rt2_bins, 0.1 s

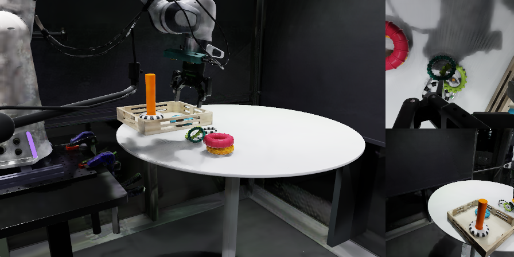R 511 -45 124, -17 4 -98, -45 89 12, 88. Camera -48 -1037 359, 49 83 -27, 86 -50 0

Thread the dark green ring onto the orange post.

0 128 122 123 129 129 129 0
